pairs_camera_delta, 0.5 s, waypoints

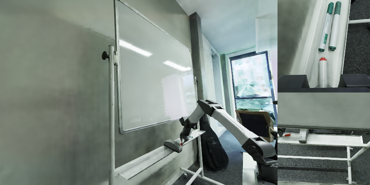R 405 455 1018, 12 77 63, 77 33 -55, 14. Camera 392, -3 -99 10

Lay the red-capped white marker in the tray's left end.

position x=-2 y=-30 z=+2 rotation rx=+1.3 ry=+0.3 rz=+0.9 grip=-14
